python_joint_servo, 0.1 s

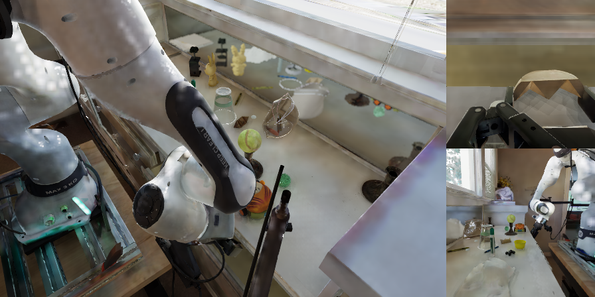R joints -79 25 24 -142 101 164 -157, 286 -342 -71, 50 -1 -87, -2 100 -2, 74. Camera 57 -613 587, 45 57 -69, 79 -62 0
arm.servo_j([-1.375, 0.431, 0.423, -2.483, 1.755, 2.870, -2.737])
arm.gripper.move(0.074)

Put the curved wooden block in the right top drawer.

arm.servo_j([-1.352, 0.465, 0.421, -2.478, 1.769, 2.921, -2.744])
arm.gripper.move(0.088)
